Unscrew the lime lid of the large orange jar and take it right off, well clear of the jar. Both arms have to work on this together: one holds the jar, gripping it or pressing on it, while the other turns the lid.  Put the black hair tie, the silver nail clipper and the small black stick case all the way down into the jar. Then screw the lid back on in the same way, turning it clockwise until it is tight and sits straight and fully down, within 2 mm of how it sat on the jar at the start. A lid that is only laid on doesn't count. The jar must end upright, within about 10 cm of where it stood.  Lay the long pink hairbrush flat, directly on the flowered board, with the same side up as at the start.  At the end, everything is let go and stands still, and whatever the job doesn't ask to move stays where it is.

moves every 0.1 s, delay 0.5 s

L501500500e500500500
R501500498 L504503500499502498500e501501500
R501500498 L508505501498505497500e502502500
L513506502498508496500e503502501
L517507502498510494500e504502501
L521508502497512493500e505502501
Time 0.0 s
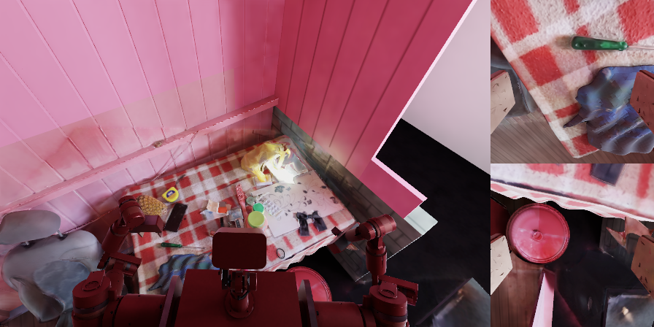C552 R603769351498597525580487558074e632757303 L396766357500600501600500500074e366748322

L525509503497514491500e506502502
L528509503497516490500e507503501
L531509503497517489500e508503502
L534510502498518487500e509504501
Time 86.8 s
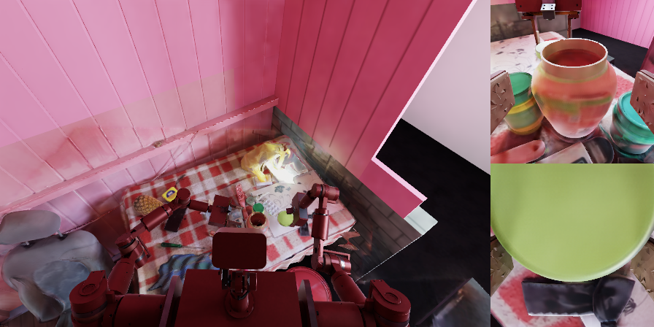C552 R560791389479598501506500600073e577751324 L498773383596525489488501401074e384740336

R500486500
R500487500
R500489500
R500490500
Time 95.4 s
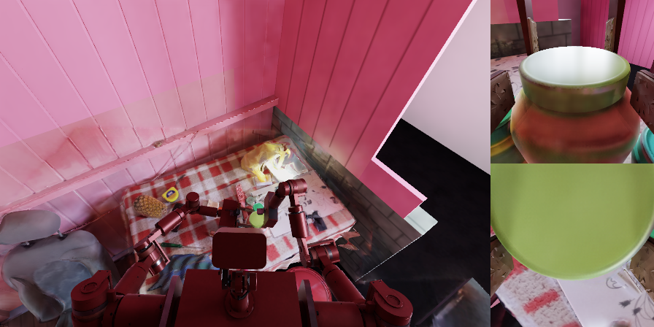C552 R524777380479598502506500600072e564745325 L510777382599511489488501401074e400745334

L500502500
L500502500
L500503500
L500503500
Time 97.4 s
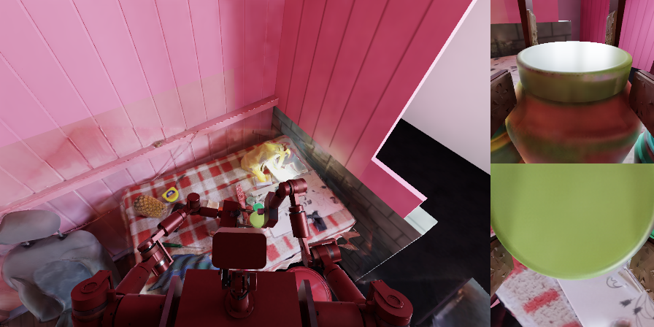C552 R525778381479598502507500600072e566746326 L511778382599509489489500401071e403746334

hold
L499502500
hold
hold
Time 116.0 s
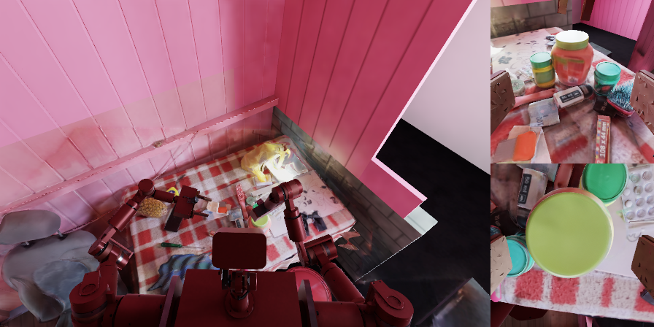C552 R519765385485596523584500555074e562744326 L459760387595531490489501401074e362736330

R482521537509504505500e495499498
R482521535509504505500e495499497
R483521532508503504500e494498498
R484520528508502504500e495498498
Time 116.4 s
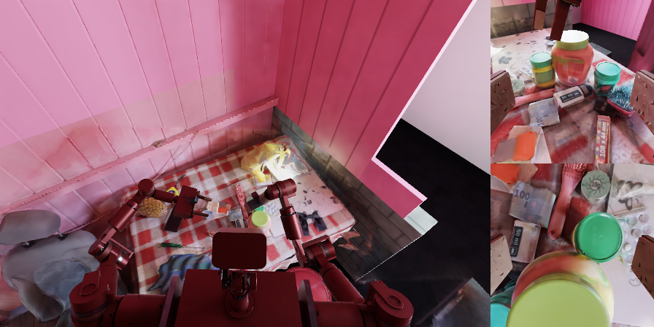C552 R511773401479592534587501550074e560744325 L459760387595531490489501401074e362736330

R485519524508502504500e496500497
R487518520508502504500e496500498
R489516516507501503500e496499498
R490514512505501502500e496498499
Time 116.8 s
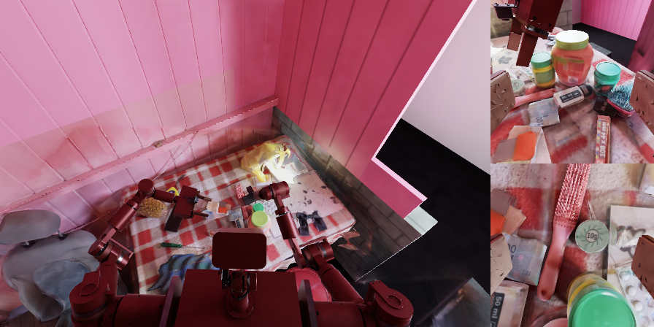C552 R504782416476585547589501545074e558743324 L459760387595531490489501401074e362736330

R491511509504501502500e497498500
R494507506504500502500e498500499
R497503504e499500499
R499502501e499499500
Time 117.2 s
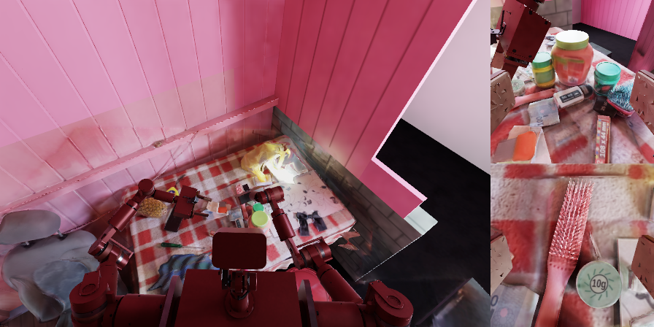C552 R499789426473577557590500543074e556743323 L459760387595531490489501401074e362736330

hold
hold
hold
hold
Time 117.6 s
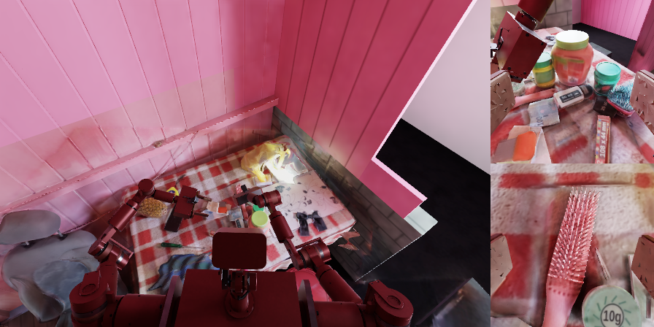C552 R496793429471574561591500542074e555743323 L459760387595531490489501401074e362736330

R499505500500500500478
R498510500500500500478
R498510499500500500492
R499506499
R499506500
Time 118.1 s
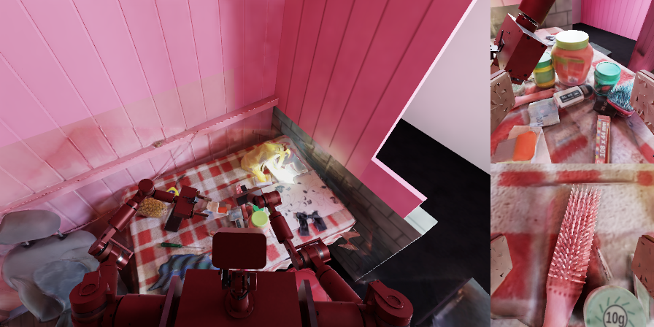C552 R496793429471574561591500542074e555743323 L459760387595531490489501401074e362736330

R499507500
R499507500
R499507500
R499505500
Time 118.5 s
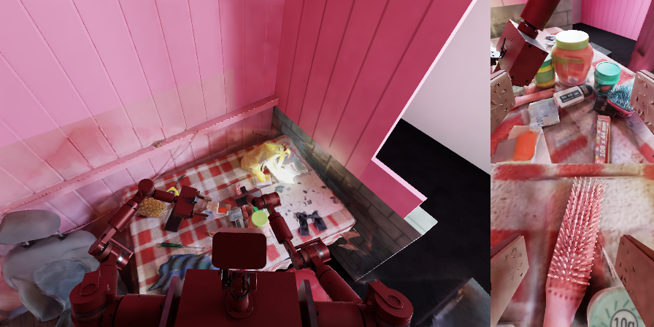C552 R496796429471574561591500543053e555742323 L459760387595531490489501401074e362736330

R500505500
R500505500
R500504500
R500504500
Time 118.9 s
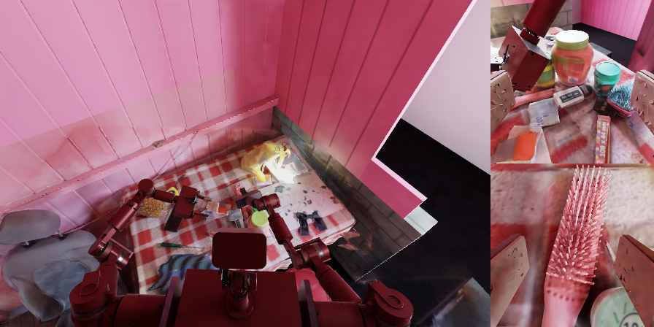C552 R496800428471574561591500542052e555742323 L459760387595531490489501401074e362736330

R500504500
R500503500
R500503500
R500503500
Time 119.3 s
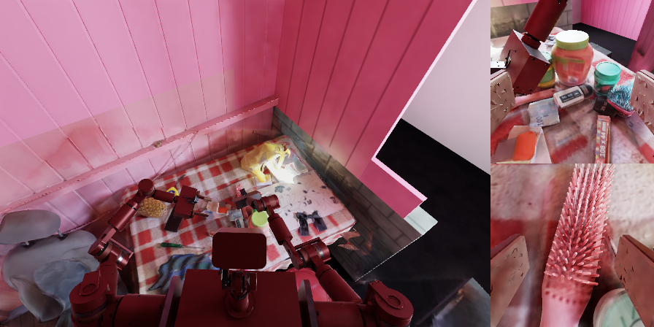C552 R495802428471574561591500543052e555742323 L459760387595531490489501401074e362736330

hold
R500501500
R500502500
R500503499
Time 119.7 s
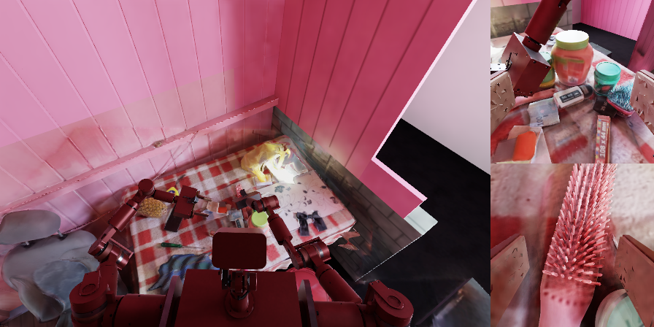C552 R495803428471574561590500543052e555742323 L459760387595531490489501401074e362736330

R500503499
R500502500
R500502500
R500502500
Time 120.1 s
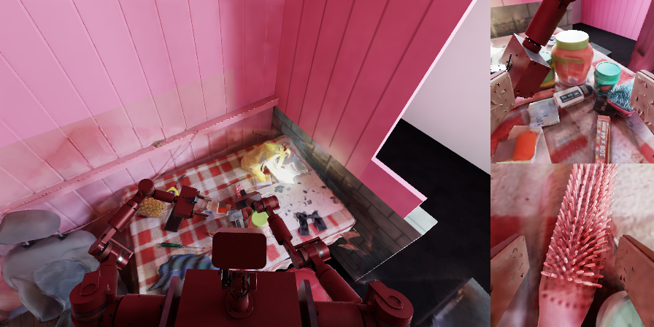C552 R495804429471573562590500543052e555742323 L459760387595531490489501401074e362736330

R500503500
R500503500
hold
hold
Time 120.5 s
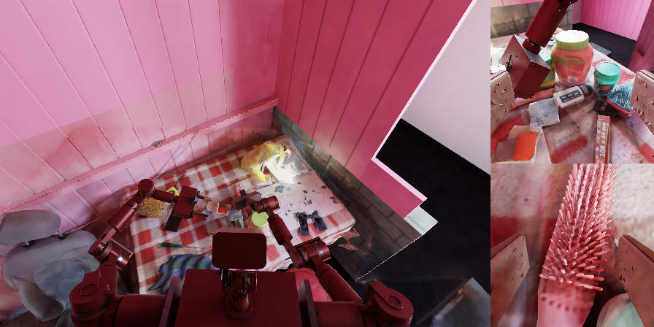C552 R495804429471573562590500543052e555742323 L459760387595531490489501401074e362736330

hold
hold
R500500500500500500460
R500500500500500500460
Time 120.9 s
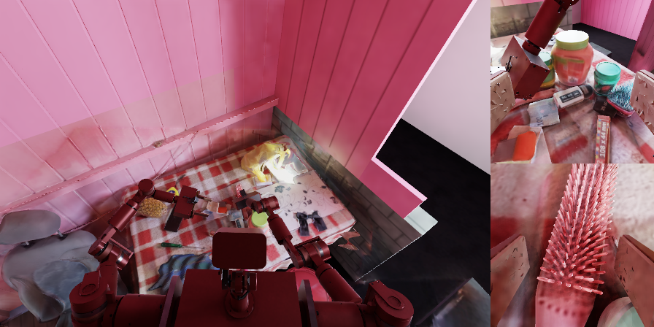C552 R495805429471573562590500543052e555741324 L459760387595531490489501401074e362736330

R500500500500500500470
R500500500500500500470
R500500500500500500470
hold
hold
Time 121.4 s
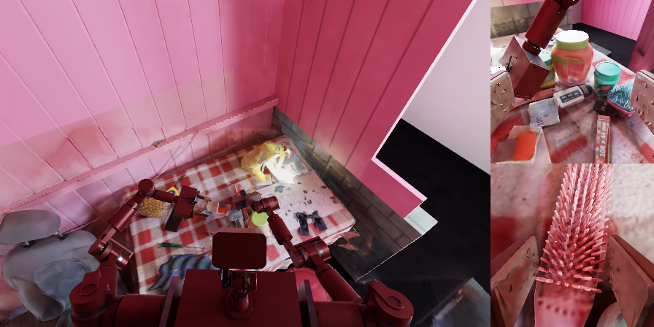C552 R495805429471573562591500542039e555741324 L459760387595531490489501401074e362736330

R499495502
R498489504502500501490
R498486505503500501490
R498486505503500501473
R498487504503500501473
R498487504502500502473
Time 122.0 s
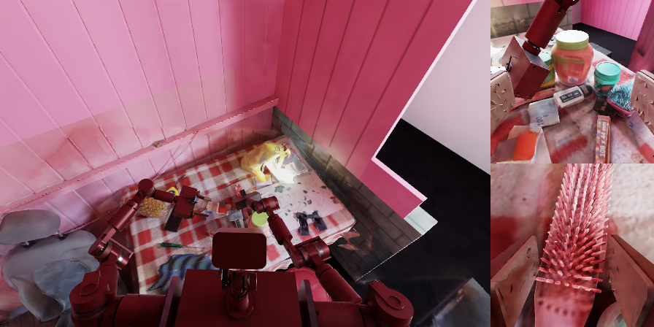C552 R495805429471573562591500542039e555741324 L459760387595531490489501401074e362736330

R498486504502500502490
R498486504
R498486504502501501490
R498486504
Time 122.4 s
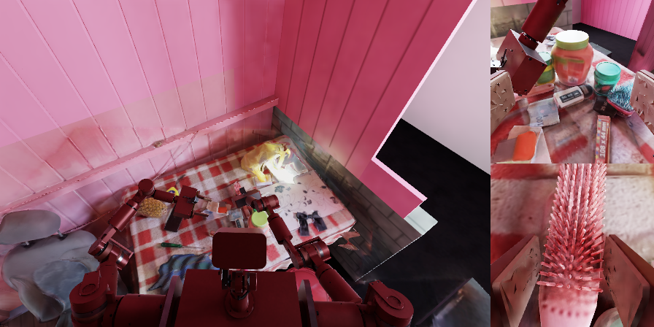C552 R494799431470570565591500542036e555742323 L459760387595531490489501401074e362736330

R498486503502500501490
R499486503
R499486502
R499486502501500501490
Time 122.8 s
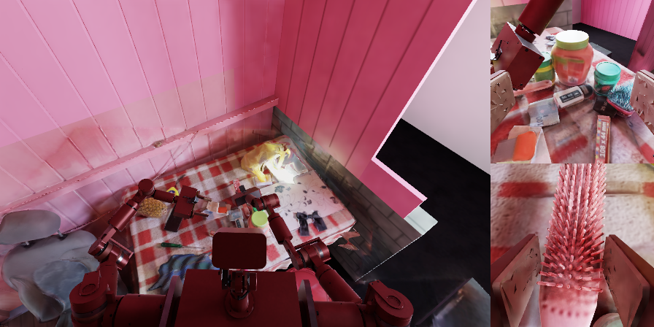C552 R494794432469569566591500542036e555742323 L459760387595531490489501401074e362736330

R499485503
R499486502502500501490
R499485502
R499486502
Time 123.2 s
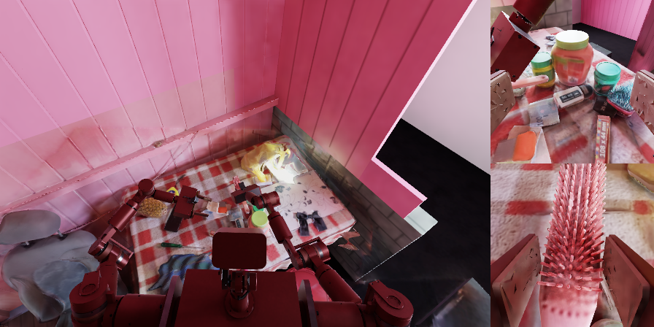C552 R493789433469567567591500542036e554742323 L459760387595531490489501401074e362736330

R499486502501500500490
R499485503502500501490
R499492502e504500503
R500498500e504501503
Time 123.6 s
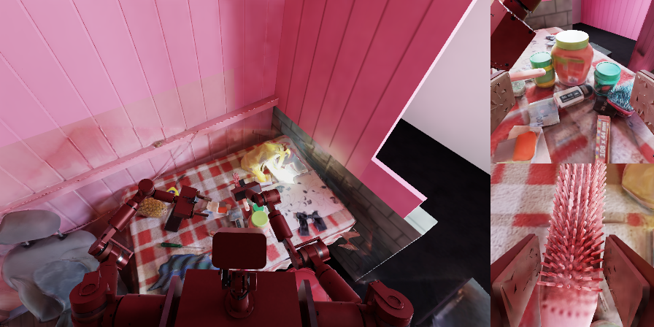C552 R493782434468565569591500542036e554742323 L459760387595531490489501401074e362736330

hold
hold
hold
hold
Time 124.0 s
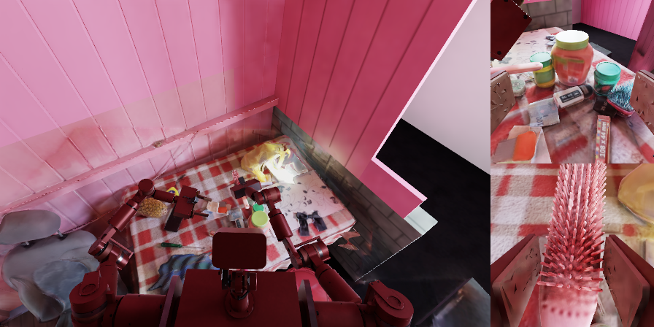C552 R491777434467563570590500543036e554741323 L459760387595531490489501401074e362736330

R512500503499503500490e504502501
R545501510498510500490e516511501
R584503514497517500490e530521499
R611506509496522499490e540527496
R616505500496523498490e542526493
R600503493497520498490e537522492
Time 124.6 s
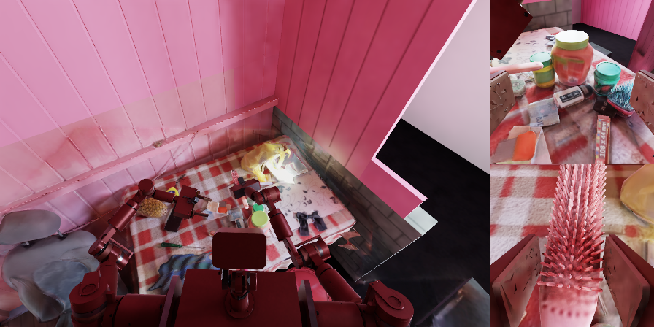C552 R493777435468564570591501541036e557743323 L459760387595531490489501401074e362736330

R564501492498513498490e524513494
R525500496499505499490e509505497
R504500500
hold
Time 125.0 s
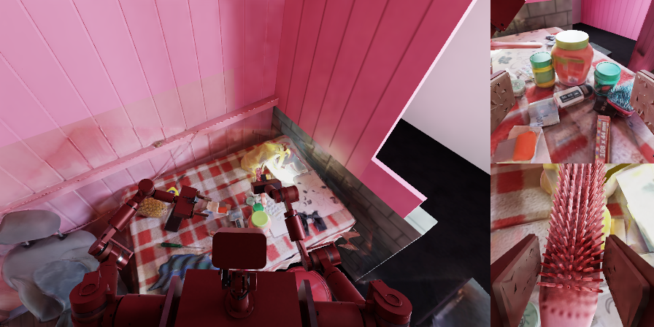C552 R535777438489567573599501513036e568750322 L459760387595531490489501401074e362736330

hold
hold
R517522489498506500490e505510489
R549560468494518500490e514526469
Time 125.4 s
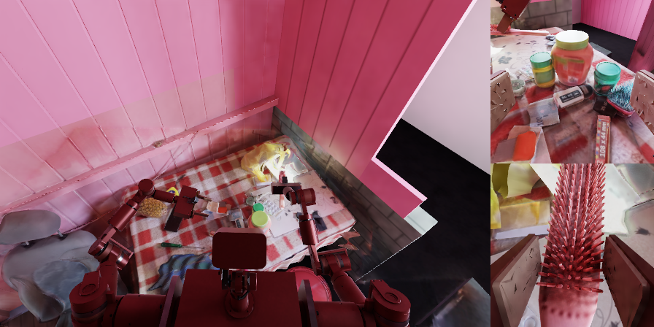C552 R552778435500569572600500501036e577756319 L459760387595531490489501401074e362736330

R555568461493519500490e515528464
R528535478497509499490e508514480
R506507495
hold
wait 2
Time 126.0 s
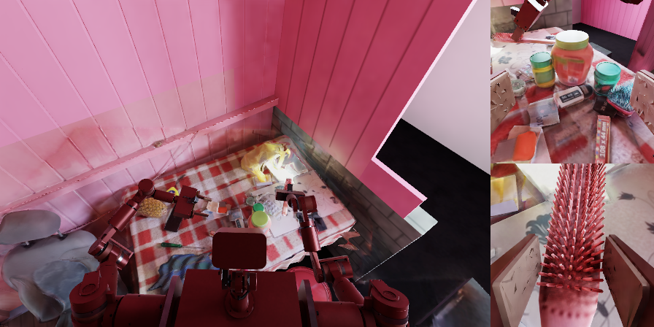C552 R566797424512574566598500482036e579761313 L459760387595531490489501401074e362736330

R500507500
R500512500
R500513500
R500511500
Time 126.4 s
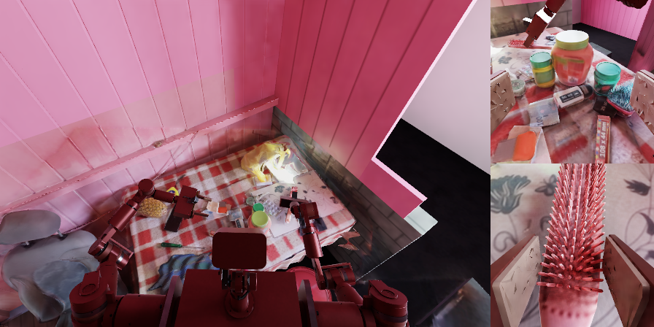C552 R568799423514574566598499480036e581764309 L459760387595531490489501401074e362736330

R500510500
R500505500
hold
R500501499499500500520
R500501499499500500520
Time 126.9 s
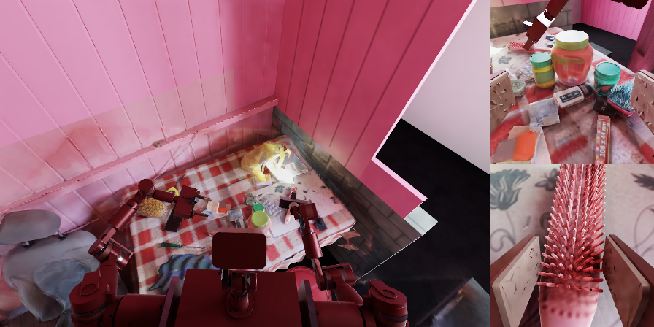C552 R567803424513573567598500480036e581764309 L459760387595531490489501401074e362736330

R501501500500500500509
hold
hold
hold
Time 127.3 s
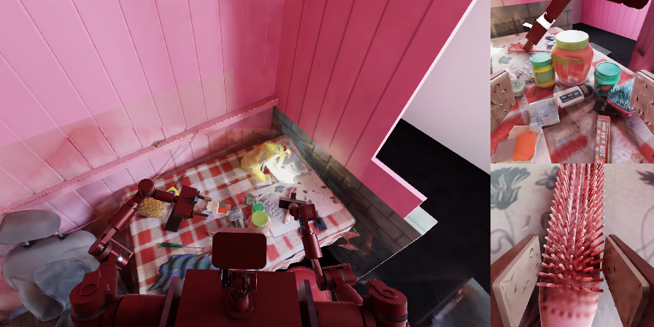C552 R567803424513573567598500480046e581764309 L459760387595531490489501401074e362736330

R500494500
R500488499
R500486499
R500486500
R500486500
R499486499
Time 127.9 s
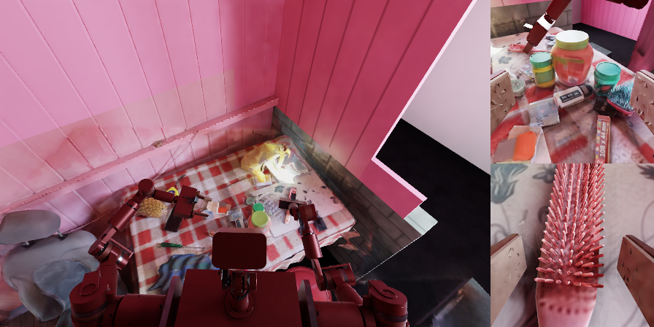C552 R567804424513574566598500481056e581764309 L459760387595531490489501401074e362736330

R499487497
R499487494
R499488493
R499488493
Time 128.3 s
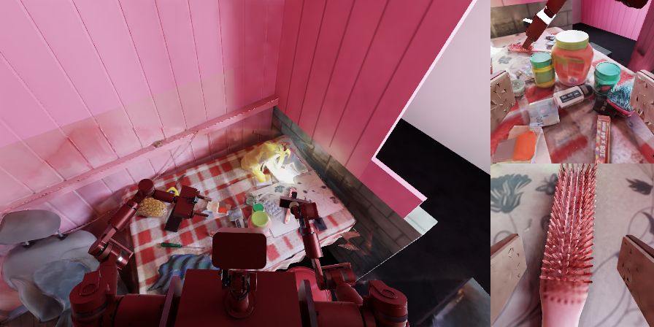C552 R568798423514574566598499480056e581764309 L459760387595531490489501401074e362736330

R499488493
R499488493
R499488493
R499490494
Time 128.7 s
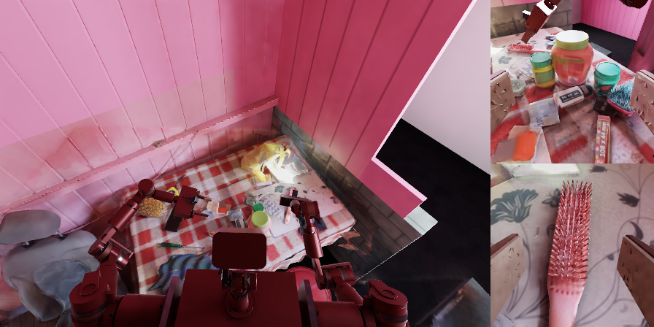C552 R567792422514573567598500480056e580763309 L459760387595531490489501401074e362736330

R499496497
hold
hold
hold
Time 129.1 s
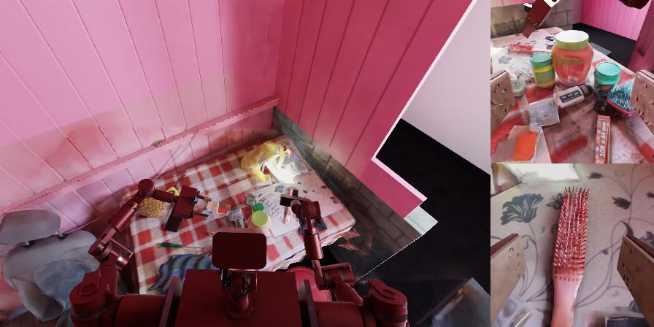C552 R566786419513573567598500480056e580763309 L459760387595531490489501401074e362736330

hold
hold
hold
hold
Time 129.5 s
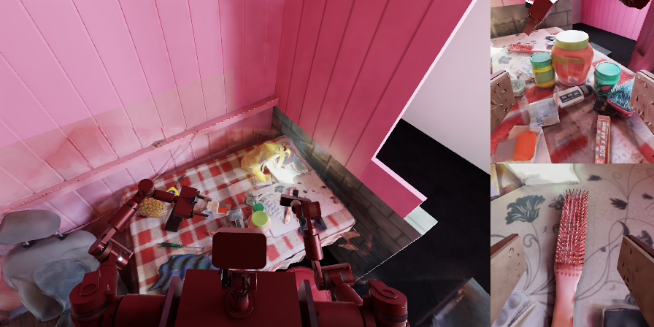C552 R566785418513573567598500480056e579764309 L459760387595531490489501401074e362736330

hold
hold
hold
hold
